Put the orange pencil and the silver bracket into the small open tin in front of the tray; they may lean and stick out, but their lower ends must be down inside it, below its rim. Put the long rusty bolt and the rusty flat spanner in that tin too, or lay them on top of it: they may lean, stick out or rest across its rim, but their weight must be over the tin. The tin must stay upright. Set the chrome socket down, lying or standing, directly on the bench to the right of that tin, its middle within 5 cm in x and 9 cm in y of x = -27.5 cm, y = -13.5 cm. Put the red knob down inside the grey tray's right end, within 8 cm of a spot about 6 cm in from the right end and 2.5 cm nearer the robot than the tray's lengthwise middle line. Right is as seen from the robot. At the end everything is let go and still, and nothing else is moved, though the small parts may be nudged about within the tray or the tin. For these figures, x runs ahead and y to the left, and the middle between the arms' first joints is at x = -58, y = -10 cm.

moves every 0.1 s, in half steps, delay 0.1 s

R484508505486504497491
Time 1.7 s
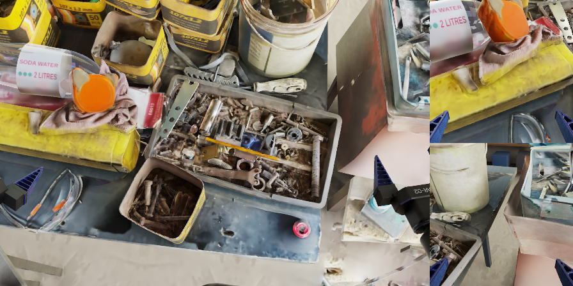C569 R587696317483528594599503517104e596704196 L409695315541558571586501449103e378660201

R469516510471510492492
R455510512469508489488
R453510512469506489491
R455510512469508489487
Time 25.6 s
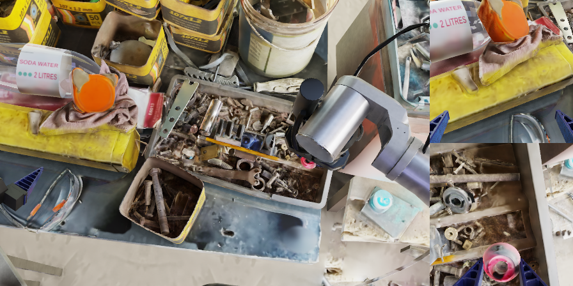C569 R549723321508598516588500453035e589647268 L409695315541558571586501449103e378660201

R503520514
R501522508
R504520506
R502516504
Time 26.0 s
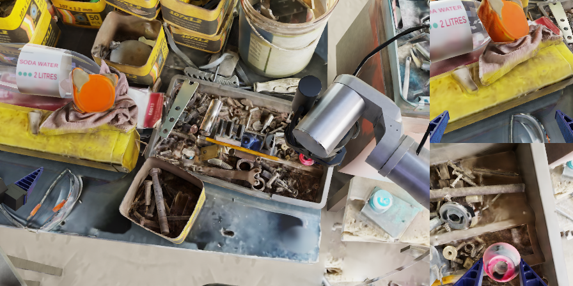C569 R549728324509598516587500450035e587650269 L409695315541558571586501449103e378660201

R502508502
R502508502
R502512504
R502514504
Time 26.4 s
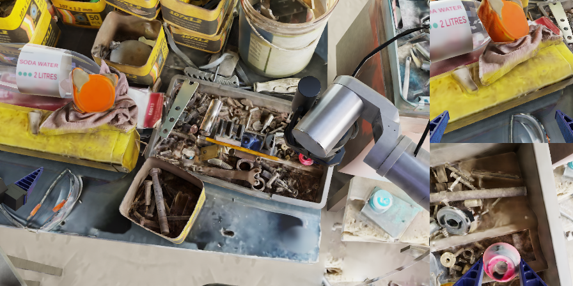C569 R549730325509598516587500450035e587651269 L409695315541558571586501449103e378660201

R502512504
R502508502
R502504500500500500514
R502502500500500500509
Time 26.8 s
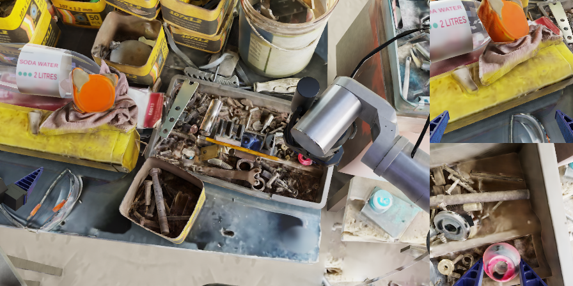C569 R549732325509598516587500450037e586652270 L409695315541558571586501449103e378660201

hold
hold
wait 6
R496474496
R493450491
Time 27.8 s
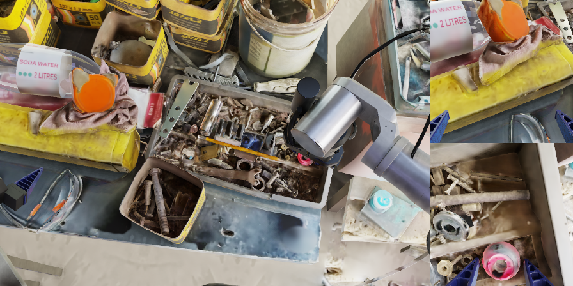C569 R550731325509598516587500450045e586651270 L409695315541558571586501449103e378660201

R461436485498504502500
R436436475494508506500
R424450474494506506500
R433466479494506504500
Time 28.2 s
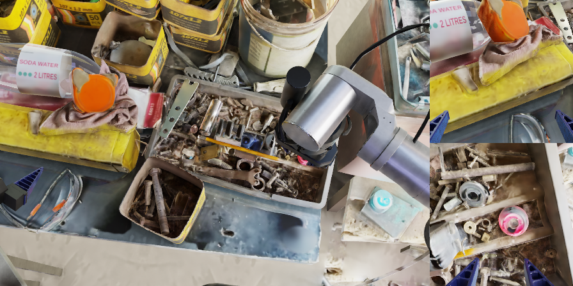C569 R543721321508599513585500447045e584647271 L409695315541558571586501449103e378660201

R449480484496504504500
R457482489496506504500
R461484485494506504500
R463486489496504504500
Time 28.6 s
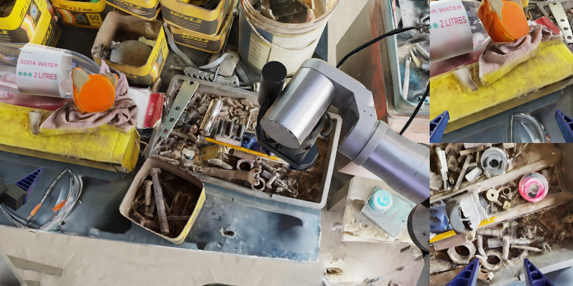C569 R531715317506600508582500442045e577645273 L409695315541558571586501449103e378660201

R473488492496506504500
R475490490496506504500
R479490492498504504500e490482501
R482492495498502504500e490480501
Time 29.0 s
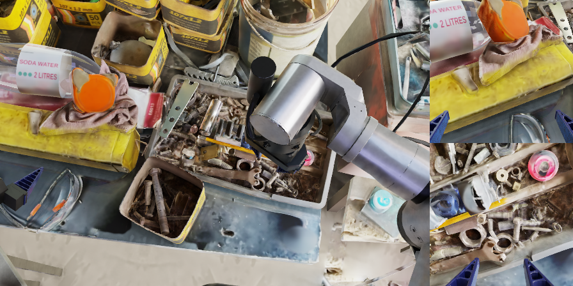C569 R526713316504600505579500439045e574644275 L409695315541558571586501449103e378660201

R494496500
R494496498498504500500
R488494495496504502500
R486494495496504504500
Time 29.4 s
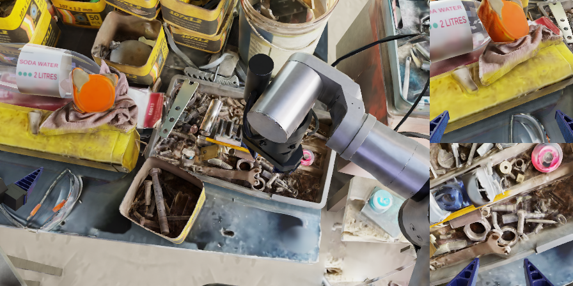C569 R524712315502600503578500437045e573642275 L409695315541558571586501449103e378660201

R486494495496504504500
R488496495
R492498497e494486500
R496498498e496486500
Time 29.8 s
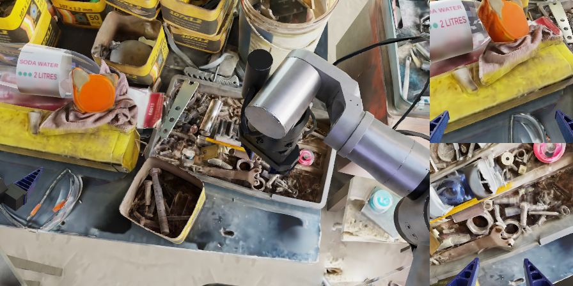C569 R522712314500600501576500435045e572642275 L409695315541558571586501449103e378660201

hold
hold
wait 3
R498524500
R496548502
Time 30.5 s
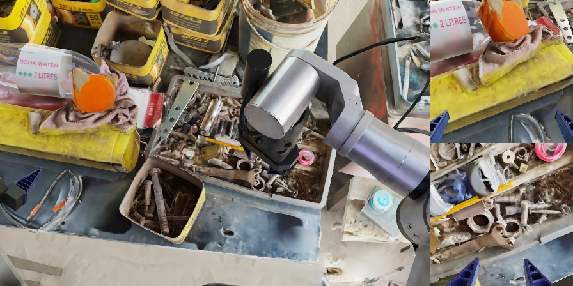C569 R522712314500600501576500435045e572640275 L409695315541558571586501449103e378660201

R496558498498496498500
R498548498
R500536500
R500528500
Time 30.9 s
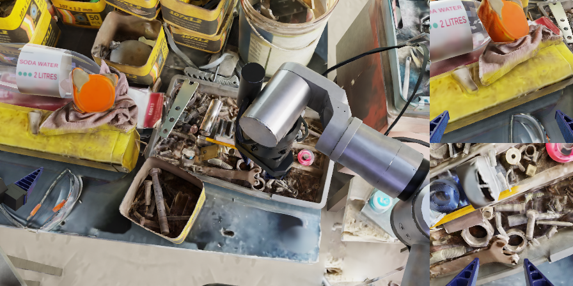C569 R521721314501600500577500437045e571645276 L409695315541558571586501449103e378660201

R498524500
R500522500
R500518500
R500510500
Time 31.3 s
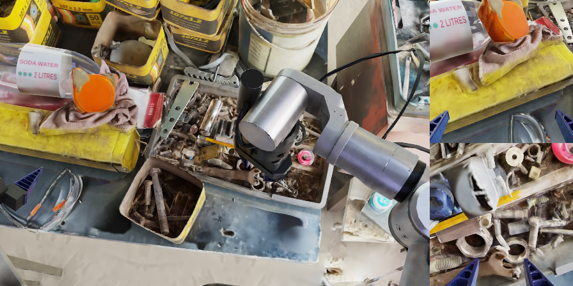C569 R521726314501600500577500436045e571647276 L409695315541558571586501449103e378660201

R498510500
R498512502
R500514500
R500514500
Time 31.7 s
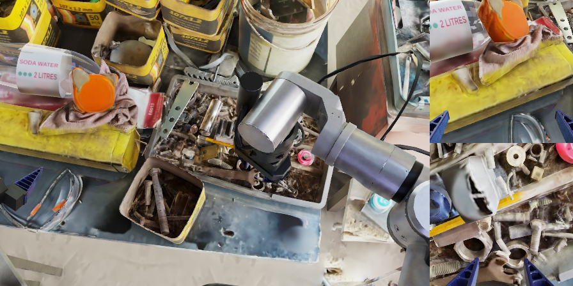C569 R521728314501600500577500436045e571648276 L409695315541558571586501449103e378660201

R500510500500500500460
R498506500500500500460
R500502500500500500470
R500502498500500500471
